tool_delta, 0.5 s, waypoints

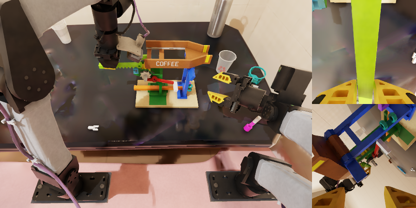R 180 389 338, -76 24 61, -23 78 -59, 39. L -142 376 419, -11 99 5, 1 5 -100, 14. Camera 547, 0 82 57, 100 0 0

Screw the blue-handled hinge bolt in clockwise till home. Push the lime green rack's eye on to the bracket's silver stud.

R500500500500500500501 L500494497494498503486
